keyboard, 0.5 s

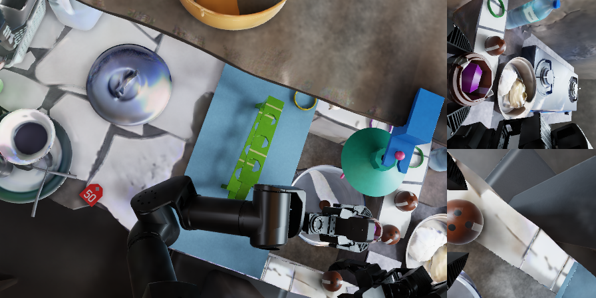R 456 1156 -220, -47 87 -15, -30 0 95, 72. L 475 995 -64, 85 51 -11, -14 2 -99, 60. Camera 1380, 12 98 13, 99 -12 0

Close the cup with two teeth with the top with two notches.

R> a6 f11 s2 x4 L> x41
